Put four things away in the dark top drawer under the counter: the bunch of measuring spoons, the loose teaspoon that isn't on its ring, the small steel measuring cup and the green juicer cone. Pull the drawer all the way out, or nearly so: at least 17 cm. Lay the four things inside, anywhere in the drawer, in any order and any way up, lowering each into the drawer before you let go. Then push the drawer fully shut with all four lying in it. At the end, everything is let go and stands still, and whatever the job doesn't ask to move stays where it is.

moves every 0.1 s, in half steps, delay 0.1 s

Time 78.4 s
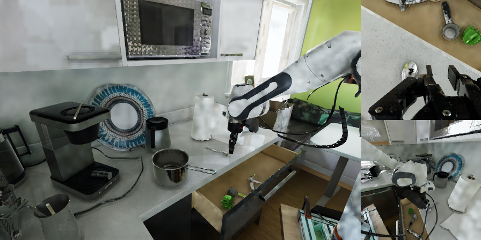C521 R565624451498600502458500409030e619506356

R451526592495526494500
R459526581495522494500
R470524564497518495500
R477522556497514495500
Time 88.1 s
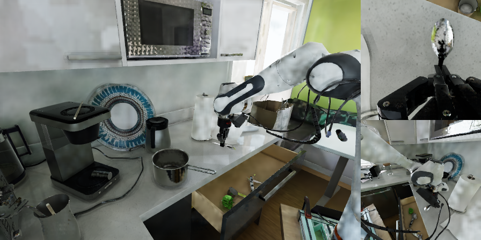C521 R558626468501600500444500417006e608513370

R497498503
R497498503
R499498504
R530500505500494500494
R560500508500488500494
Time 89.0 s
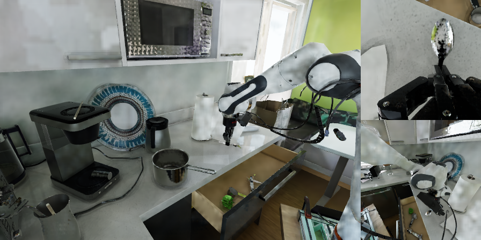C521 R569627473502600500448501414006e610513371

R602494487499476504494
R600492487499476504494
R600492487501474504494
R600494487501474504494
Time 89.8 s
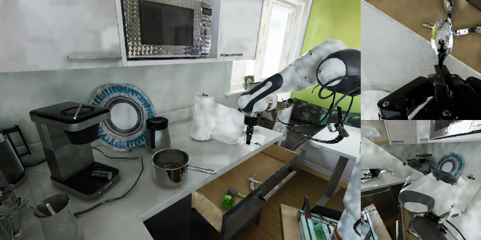C521 R599626476502600500465500406006e618510370

R595496489501474504494
R595496489501474504494
R593496489501474504494
R591496490501476504494
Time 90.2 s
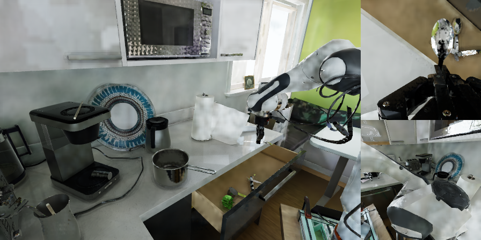C521 R615626478503600499474500403006e622510370

R591500490500474506494
R591506490500474506494
R590512492500474506494
R575536494500478506494
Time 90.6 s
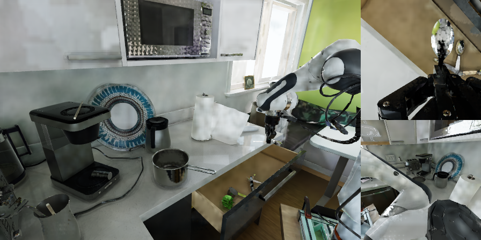C521 R632626479503600499486500401006e625510371

R562560496502482507494
R549580496502484507494
R531596495500488508494
R514602494500492508494
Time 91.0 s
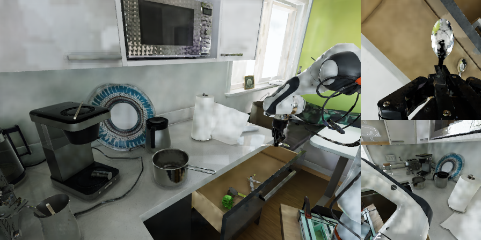C521 R641633479504600500492500400006e626512374

R504602495500494508494
R495604494502496507494
R494602494502496507494
R492602493501496509494
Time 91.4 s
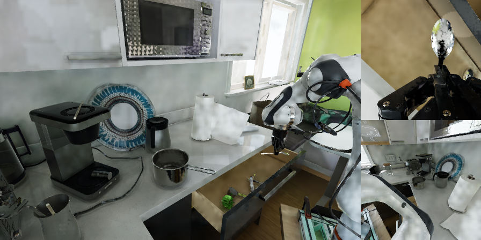C521 R643650479504600499494499400006e624517384

R494602492501496509494
R495598494501498509494
R497590495502498507494
R495570494502498507494
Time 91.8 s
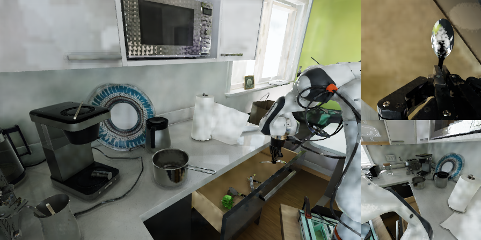C521 R643663479503600499494499400006e622522390

R494556498502498507494
R494546500501498509494
R495538503503498509494
R497532503503498509494
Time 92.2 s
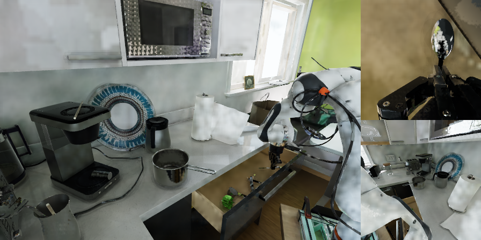C521 R643672478504600499494499400006e621527395

R497528503502498507494
R497524503502498507494
R495522503502498507494
R495522503502500507494
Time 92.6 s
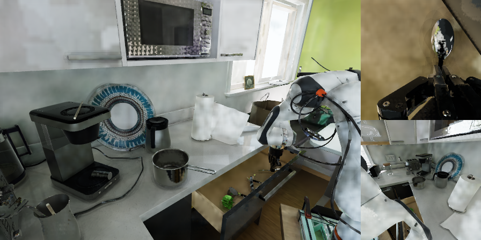C521 R643677478504600499495499400006e622529398

R495522503501500509494
R495516503501500509494
R495510503504498507494
R496506501504498507494
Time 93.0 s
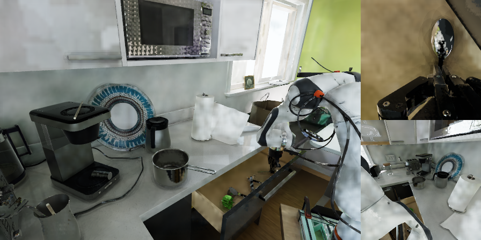C521 R643679478504600499494499400006e622531399

R496502501502498507494
R494502498501498509494
R494502498501498509494
R496500499502500507494
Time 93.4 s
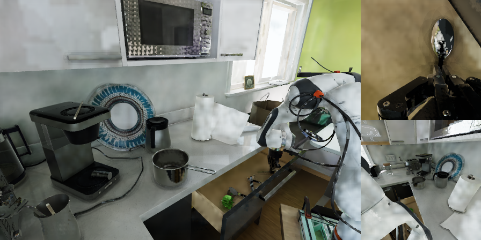C521 R643680479503600499495499400006e622531399

hold
hold
R497498497
R497498497
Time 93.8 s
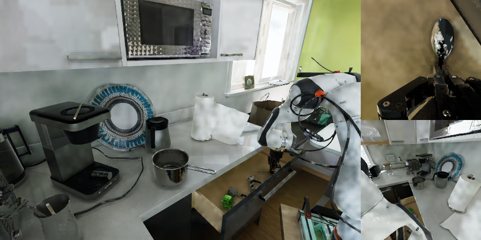C521 R643680479500600500495500400006e623531399

R499498498
R501498496
R501498496
R501498496500500500520
R501498496500500500520
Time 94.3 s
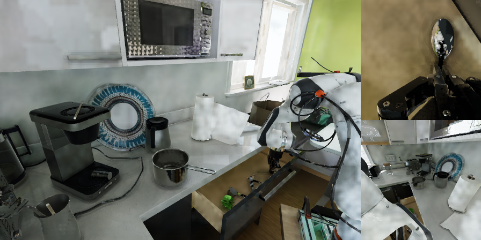C521 R642680479500600500495500400006e623531399

R501498496500500500519
R501498496500500500510
R501498496
R499498496
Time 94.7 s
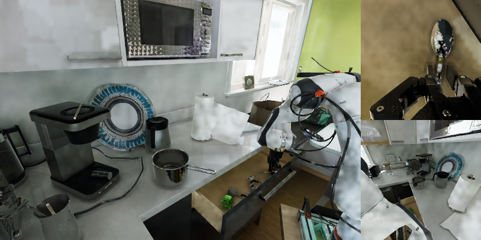C521 R642680479500600500495500400026e623531399

R499498496
hold
hold
hold
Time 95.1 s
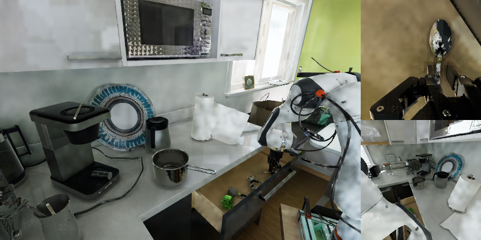C521 R642680478500600500495500400026e623531399

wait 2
R499456502
R499412502
R501370498
R500346492
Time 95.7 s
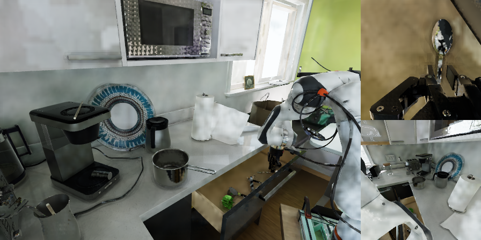C521 R642674480499600502495502400026e624528396

R501338484
R501340477495502496500
R509360449494520498500
R518376420496538501500
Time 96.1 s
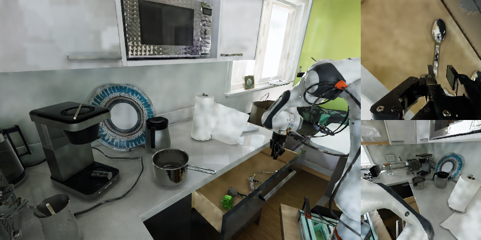C521 R642648480498600503495503400026e626516382

R526420399497550503491
R527454389497556503491
R527482385496558505489
R526494389499558504500
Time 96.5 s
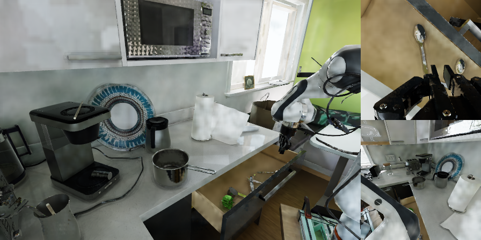C521 R646638469495600504474502404016e629509369

R528498396501558502492
R529496398503558503495
R528494402505558504492
R529494404505560506500
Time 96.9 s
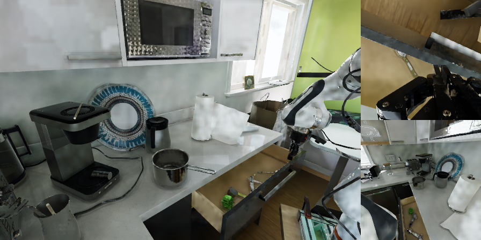C521 R649639454492600505448500415008e634505356

R528514414505554506492
R525538424503548503500
R525556432504544501500
R517576457500530500500
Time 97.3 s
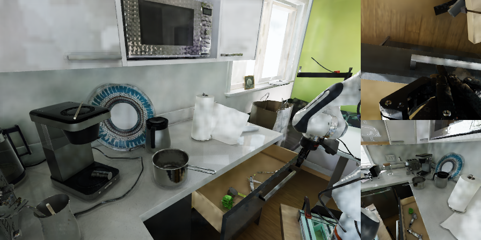C521 R652642441490599510429500430000e637504347

R511586478500520500500
R509594499499512498500
R512580510497506495500
R516564515496502493500
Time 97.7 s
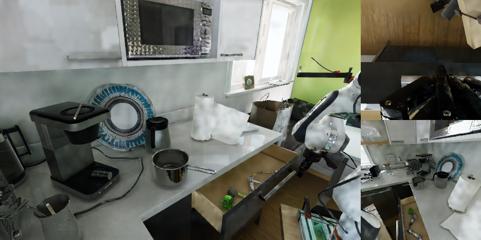C521 R652653435489599512421499438000e636504351

R516552524496500493500
R510546535
R502534542
R498524548
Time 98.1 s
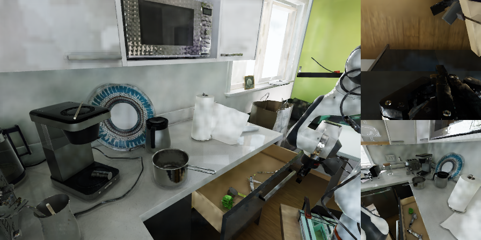C521 R652661435490599511421499439000e632507361

R494516548499498498500
R494510548
R492508548501500498500
R490506547
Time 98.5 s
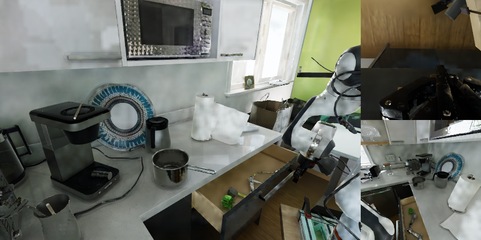C521 R650662439490599512421500438000e630508365

R486508546500500500500
R486508546
R490508539
R493506538
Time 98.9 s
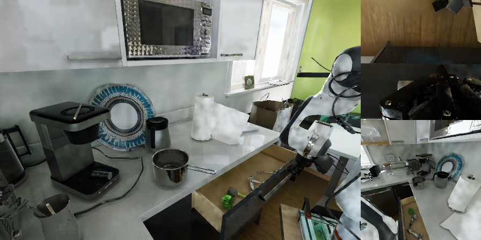C521 R648662441490599512421500438000e629508367

R483504549502500501500
R473504561503500503500
R459502580507500504500
R447504593509498505500
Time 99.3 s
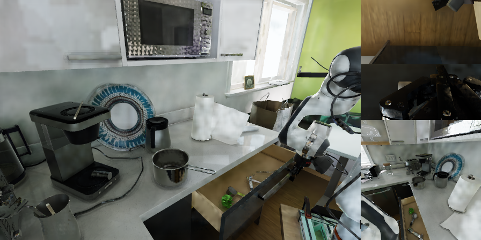C521 R647663442490599513421500439000e629509368

R456504583507498504500
R467502567
R465504575505498504500
R455504585506500506500
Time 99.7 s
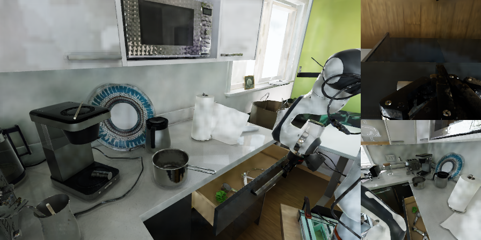C521 R642663449488598516421500439000e626510372

R444504600510500507500
R434506614512498510500
R427506622512498510500
R427506624512498510500
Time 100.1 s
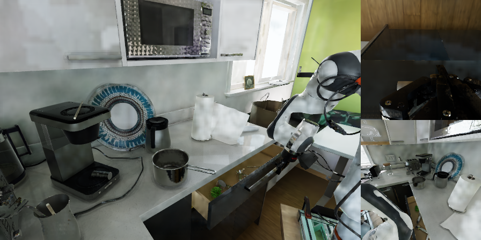C521 R635663457485597520421500439000e624512375

R444506600508498507500
R449506593508500507500
R455506585506500506500
R461506580506500506500
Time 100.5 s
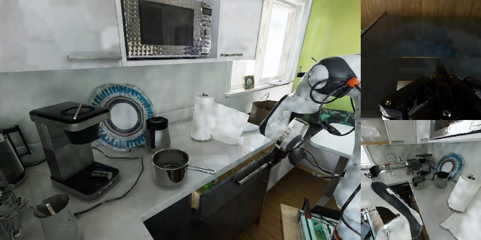C521 R627663467482595524421500439000e622515380

R462506576505500506500
R466506571505500504500
R469506566
R473506561
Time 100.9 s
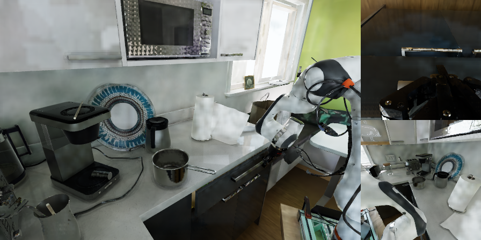C521 R623663473481595525422501438000e621517383

R477506554
R478504552
R477504549
R474504551
